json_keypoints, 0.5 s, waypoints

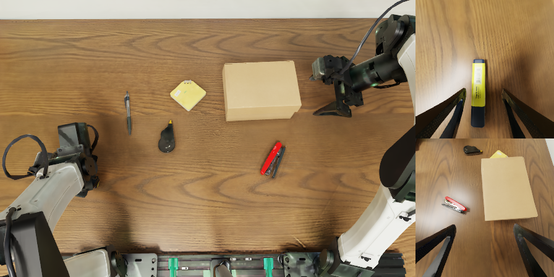R 395 -234 166, 1 61 -79, 100 -1 1, 90. L 229 382 31, 12 48 -87, 98 -19 3, 59. Camera 66 34 789, 33 -1 -94, -1 -100 0
{"right": {"points": [393.2, -308.1, 261.0, 339.8, -233.7, 165.9, 449.7, -235.1, 166.6]}, "left": {"points": [214.7, 324.2, 135.4, 267.9, 374.2, 32.2, 190.2, 388.9, 29.6]}}

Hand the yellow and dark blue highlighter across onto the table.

{"right": {"points": [393.2, -308.0, 261.0, 339.5, -233.7, 165.9, 450.1, -235.0, 166.7]}, "left": {"points": [208.2, 321.1, 121.3, 249.0, 371.1, 15.0, 185.2, 383.1, 16.0]}}
